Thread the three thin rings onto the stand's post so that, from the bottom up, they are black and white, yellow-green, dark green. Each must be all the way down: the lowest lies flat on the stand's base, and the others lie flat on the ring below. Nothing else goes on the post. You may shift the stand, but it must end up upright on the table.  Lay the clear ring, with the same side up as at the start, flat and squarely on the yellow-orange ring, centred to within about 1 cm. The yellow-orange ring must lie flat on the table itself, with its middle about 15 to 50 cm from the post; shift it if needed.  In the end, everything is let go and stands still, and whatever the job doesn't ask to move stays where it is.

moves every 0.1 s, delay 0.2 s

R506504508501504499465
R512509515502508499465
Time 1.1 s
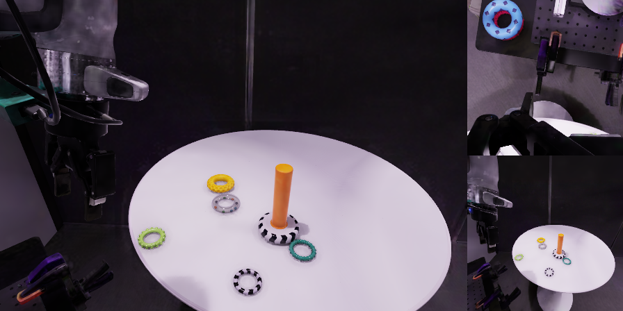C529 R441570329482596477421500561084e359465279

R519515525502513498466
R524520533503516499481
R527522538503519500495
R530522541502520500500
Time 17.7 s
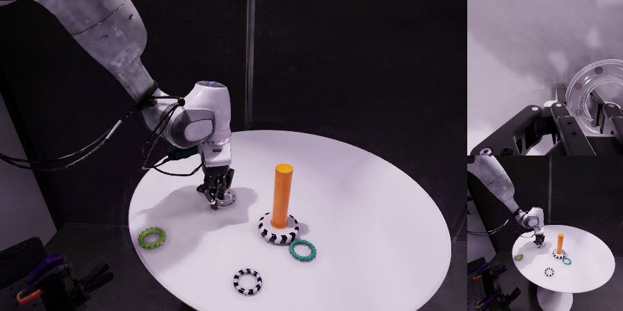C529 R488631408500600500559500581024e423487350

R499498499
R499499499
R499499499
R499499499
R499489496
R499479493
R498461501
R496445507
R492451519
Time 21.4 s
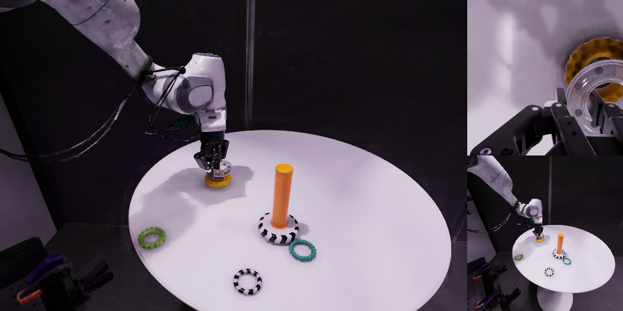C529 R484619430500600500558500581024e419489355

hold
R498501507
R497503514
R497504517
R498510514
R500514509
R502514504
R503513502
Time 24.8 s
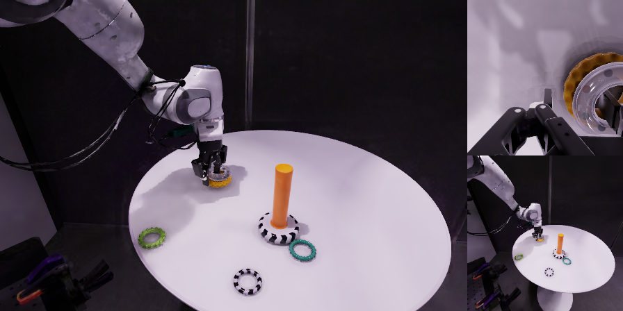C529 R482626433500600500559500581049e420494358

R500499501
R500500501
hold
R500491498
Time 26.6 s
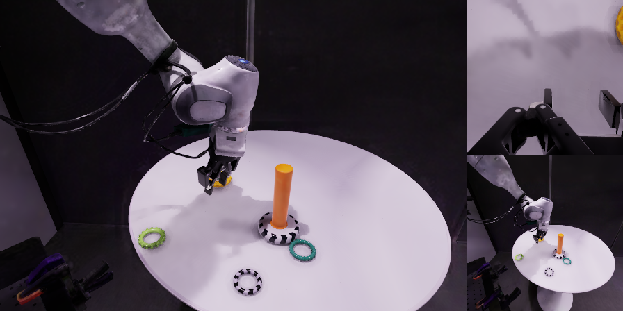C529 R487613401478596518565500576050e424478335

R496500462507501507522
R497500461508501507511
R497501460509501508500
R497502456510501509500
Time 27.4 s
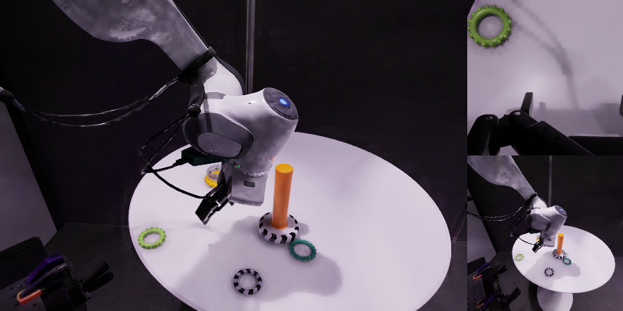C529 R488614378465588531567501574084e429476325

R504505464508502506500
R508507463508502507500
R511508463509502507500
R515509461510502508500
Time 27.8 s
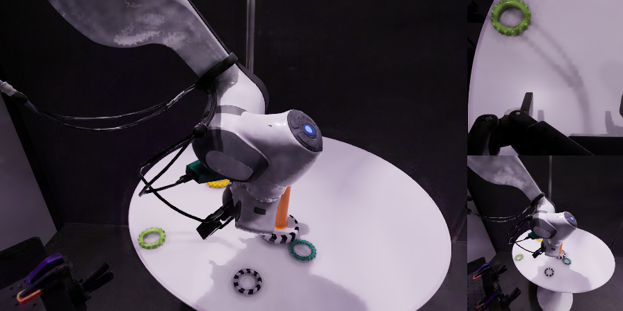C529 R489614365459582539569500573084e432477319

R516509469509502507500
R523509470509502507500
R528508472509502507500
R531507473509501507500
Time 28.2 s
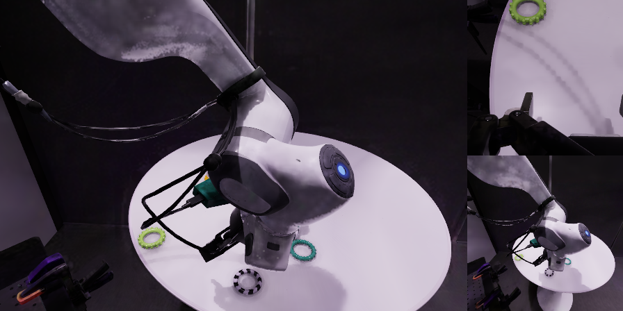C529 R491614355454577545570500571084e436479315

R529508478508501505500
R527510481507501504500
R524511485506501504500
R521510488505500503500
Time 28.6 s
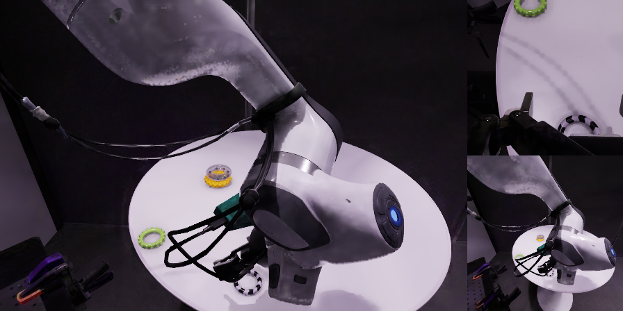C529 R498614347451571551572500570084e443485311

R520509490505500503500
R517508491504500502500
R515508491504500502500
R513509492503500501500
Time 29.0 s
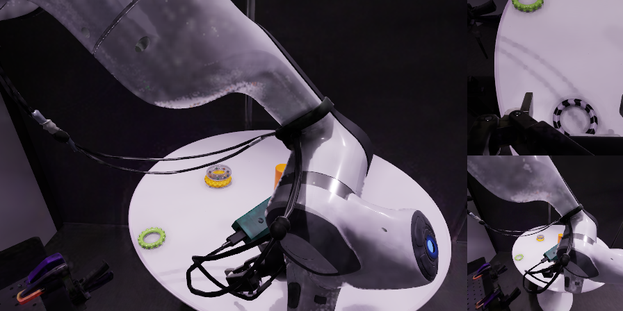C529 R504615344448567554572500569084e447491308

R511511492503500501500
R510512493503500501500
R509512493503500501500
R507511494
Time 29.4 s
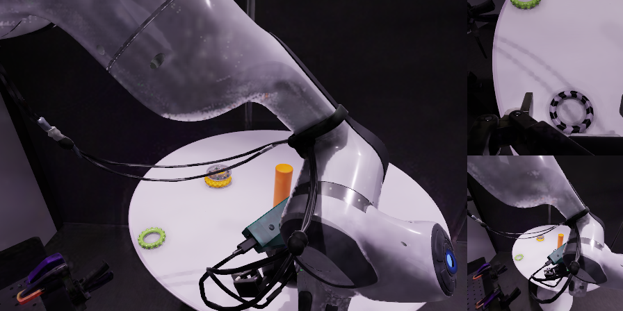C529 R506616342448566555572500569084e450493307

R506509495
R504507496
R504506497
R503505497
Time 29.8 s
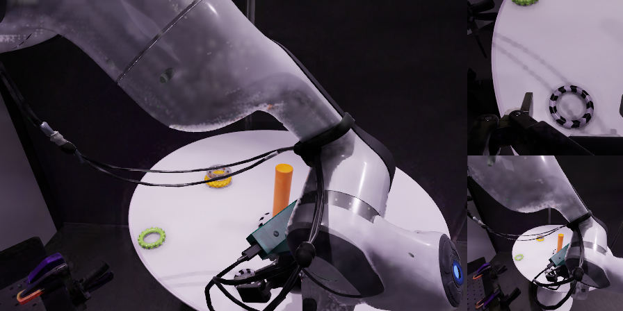C529 R507618342448565555573500569084e451495307

R503505497
R503505497
R503504498
R502503499
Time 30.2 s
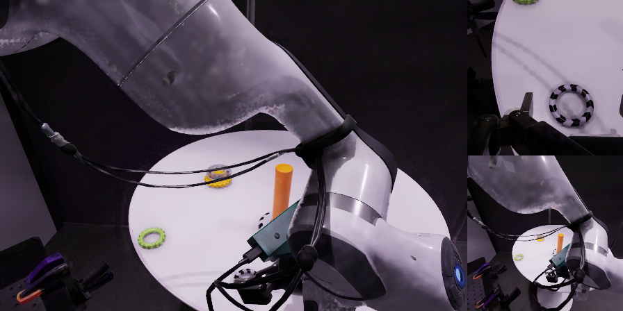C529 R507618341447565555572499569084e451496306

hold
hold
R500498501
R499498501
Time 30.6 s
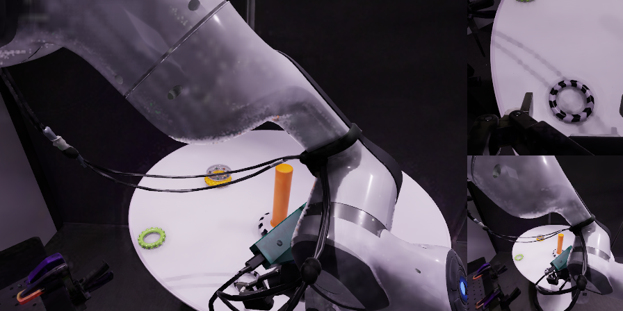C529 R508619341447564556572499569084e452498306

R499498501
R499499501
R499499501
R499499501
R499499501
R499499501
R495502507
R492504514
R488513519
R486522521
R489529515
R493532508
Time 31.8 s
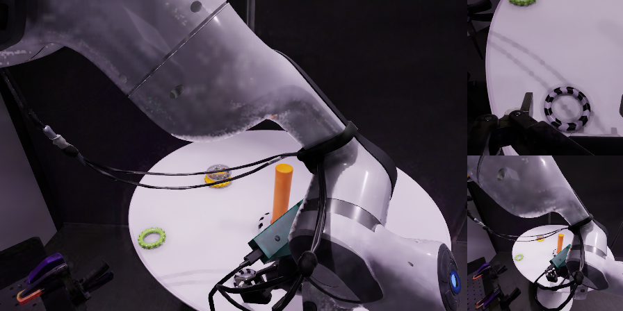C529 R507620344447563557572498569084e453498307

R497528502
R499524499
R500517498
R500513498
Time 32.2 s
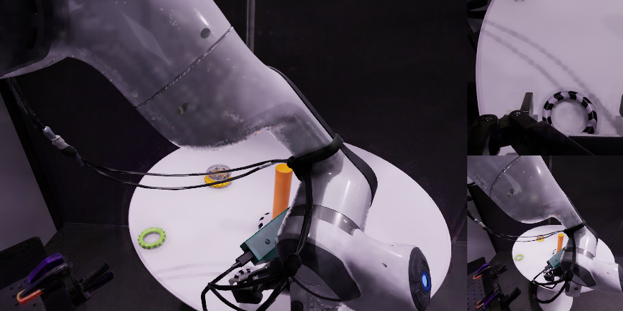C529 R504627347446563556572500569084e454500309

R501509499
R501507499
R501507499
R501507499
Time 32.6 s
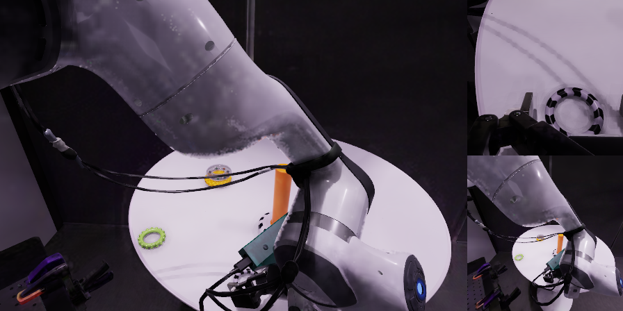C529 R503629347446563556572500569084e454501309

R501507499
R501507499
R500506499500500499462
R499505500500500500462
R499503500500500500463
R500501501500500500478
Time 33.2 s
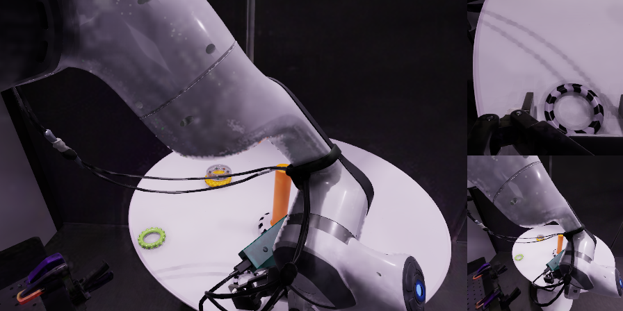C529 R504630347447564556572499569068e454501309

R500497500500500500484
R500497500500500500484
R500497499500500500484
R500497499
R500497499
R500497500
R500497500
R501487501
R502476502
R506453509500502500490
R507434516
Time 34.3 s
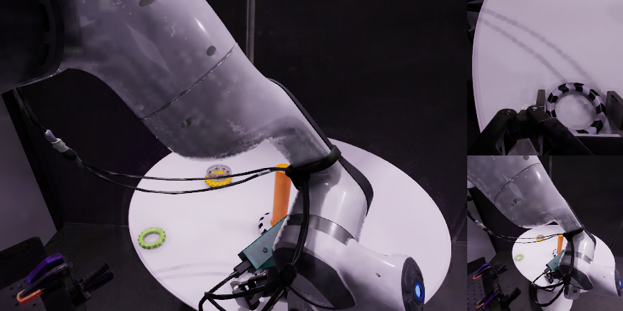C529 R504629347448564556572499569061e453500309

R509421523499504501490
R510417528499505502490
R510419531499506502490
R509423532498506502490
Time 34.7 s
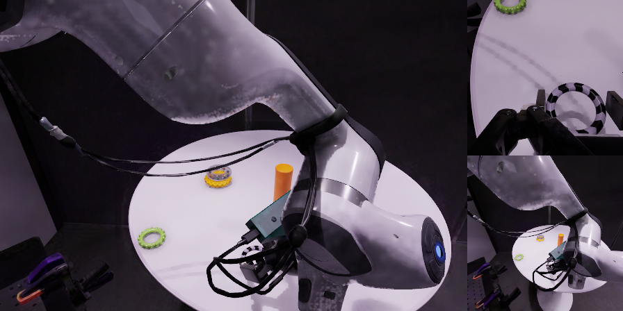C529 R509610352450564558574497567061e449493309

R511428535498506502490
R514430537498506503490
R519435543498506503490
R524440547498506503490
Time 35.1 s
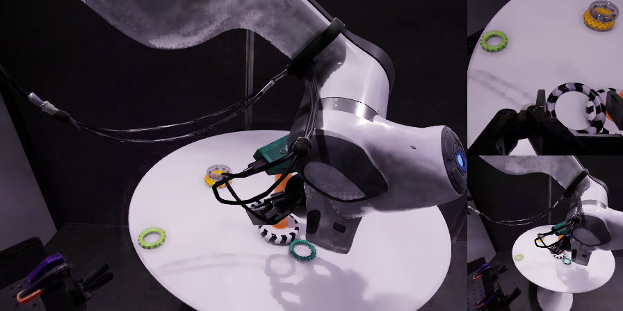C529 R513587362454564561578496562061e442484310

R524462544499505503490
R521481538499504503490
R517497530499503503490
R516505524499502503490
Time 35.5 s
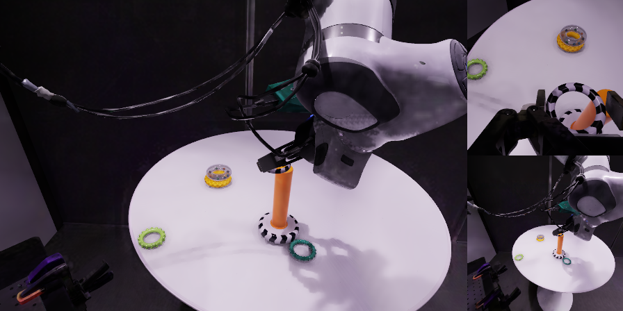C529 R519572375458564564581496558061e440482312

R516508520498502503490
R514507516498502502490
R513507514498502502490
R511507512
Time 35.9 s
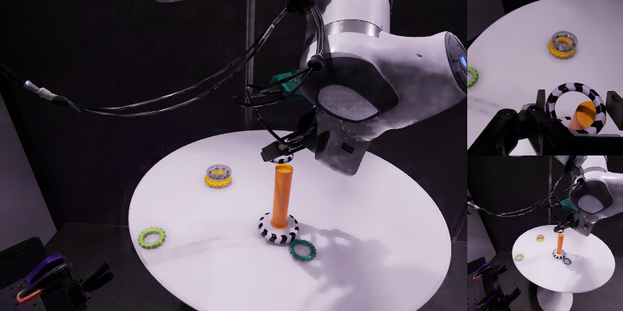C529 R522572380458564564582497557061e441484314

R511508512
R511509512
R511510513
R510510512
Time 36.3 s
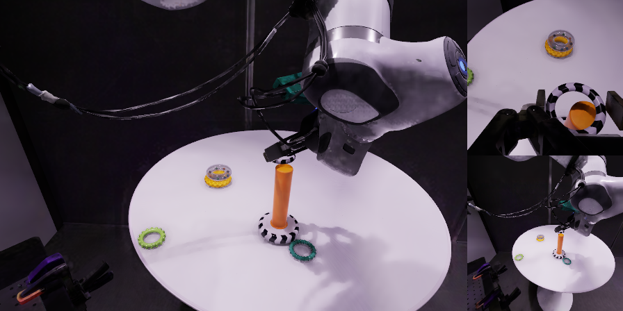C529 R523574381458564565582497557061e443486315

R509508511
R508505509
R507503508
R507502507
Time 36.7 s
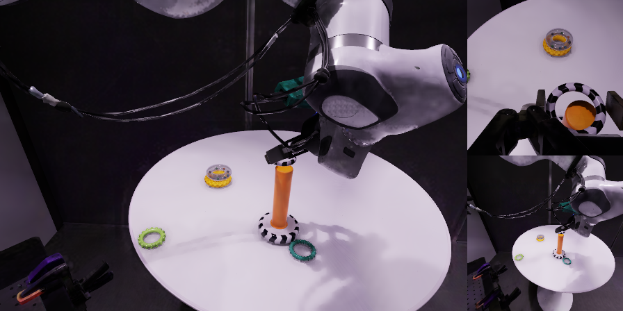C529 R524576382458564564582497557061e444488315

R506502507
R505502506
R504503504
R502502501
